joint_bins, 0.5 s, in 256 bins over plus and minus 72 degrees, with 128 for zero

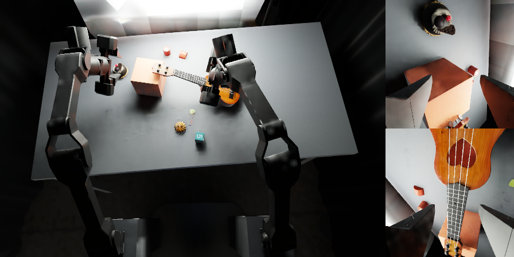R joints 16 127 113 -46 -13 120, 520 -63 125, 42 34 -84, -90 26 -34, 50. L joints 5 133 123 -48 20 -74, 577 244 133, 53 -30 -80, 79 -19 59, 56. Camera 74 -19 866, 34 1 -94, -2 -100 -2

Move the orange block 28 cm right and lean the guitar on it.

128 130 130 127 128 131 148 128 129 129 129 128 126 167
